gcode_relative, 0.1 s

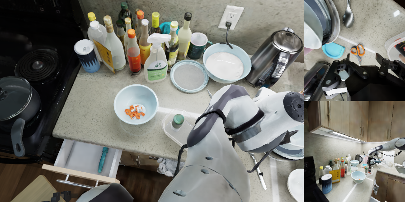R 786 -159 88, 20 15 -97, -81 58 -8, 83. Camera 364 -84 805, 35 29 -89, 65 -76 1

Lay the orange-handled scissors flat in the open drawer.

G91 G1 X0.8 Y0.3 Z-2.5 A-0.1 B-0.2 C0.0 S83.7
